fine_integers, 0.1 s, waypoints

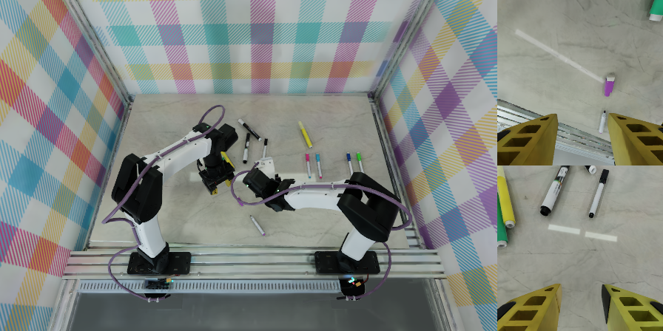R 278 -47 69, 70 8 -71, 16 -99 6, 33. L 233 105 105, -20 -9 -98, 56 -83 -4, 42. Camera -169 1 952, 50 1 -87, 0 -100 -1
27798,-4677,6949,-28830,-2692,-11894,3336,23333,10502,10493,29586,9090,-3347,4183

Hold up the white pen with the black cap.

33809,-4376,7181,-29049,-604,-11846,3358,23264,11272,12857,29515,8903,-2840,4330
